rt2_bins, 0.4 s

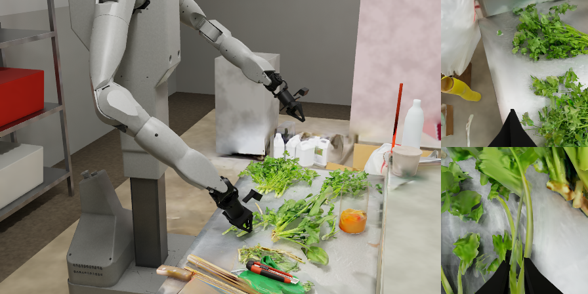R 492 -387 16, 39 36 -84, 68 -74 0, 13. L 640 233 234, 66 -26 -70, -38 -92 -1, 0. Base. Head -17 66. Camera 698 -1953 893, -18 92 -34, 98 19 0

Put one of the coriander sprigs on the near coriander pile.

0 130 132 135 128 128 129 221 128 128 128 128 128 128 255 128 128 128 128 128
